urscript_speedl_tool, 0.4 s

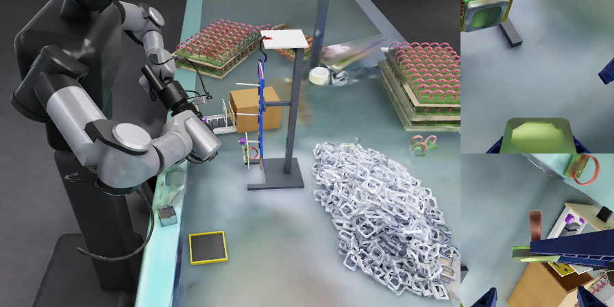R -92 791 1027, -5 71 71, -58 -60 56, 57. L -95 833 1079, 58 60 -55, -45 -32 -83, 44. Camera 962, -1 63 78, 100 1 0

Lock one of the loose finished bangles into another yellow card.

speedl(in_tool([0.000, 0.000, 0.000, 0.00, 0.00, 0.00]), a=5) # right
rq_move(112) # right
speedl(in_tool([-0.002, 0.002, 0.000, 0.01, 0.01, 1.74]), a=5) # left
rq_move(178) # left
